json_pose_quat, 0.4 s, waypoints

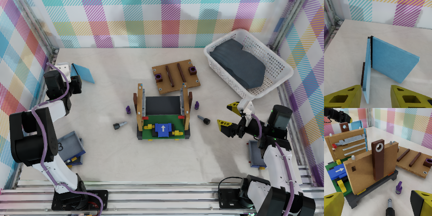R 259 -226 189, 58 79 -21, 80 -59 0, 68. L 478 385 126, 88 6 -47, 10 -99 6, 30. Camera -159 -6 967, 50 1 -87, -1 -100 -1
{"right": {"position": [0.259, -0.226, 0.189], "rotation": [0.283, -0.695, -0.351, -0.560], "gripper": 0.068}, "left": {"position": [0.478, 0.385, 0.126], "rotation": [0.002, -0.856, -0.058, -0.514], "gripper": 0.030}}

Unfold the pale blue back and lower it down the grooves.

{"right": {"gripper": 0.070}, "left": {"position": [0.488, 0.396, 0.131], "rotation": [0.030, -0.826, -0.054, -0.560]}}
